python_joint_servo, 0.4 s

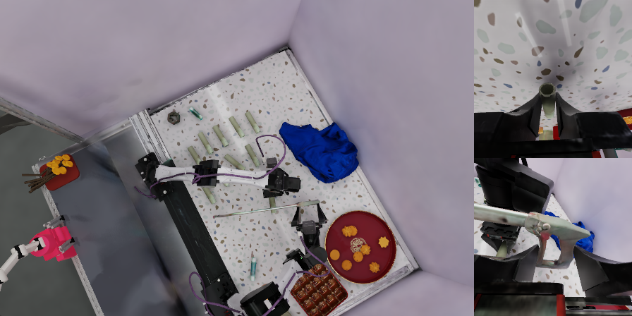R joints 2 110 56 54 -61 -20, 462 -144 177, 45 89 0, 84 -42 34, 69. L joints -38 149 141 -81 -1 -104, 381 -36 34, 1 0 -100, 91 -41 1, 25. Camera 219 -13 1434, 9 13 -99, 84 -54 0
right.servo_j([0.036, 1.911, 0.975, 0.942, -1.073, -0.347])
right.gripper.move(0.069)
left.servo_j([-0.663, 2.604, 2.458, -1.413, -0.010, -1.808])
left.gripper.move(0.025)

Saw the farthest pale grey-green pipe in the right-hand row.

right.gripper.move(0.030)
left.servo_j([-0.654, 2.479, 2.278, -1.266, -0.033, -1.788])
left.gripper.move(0.000)
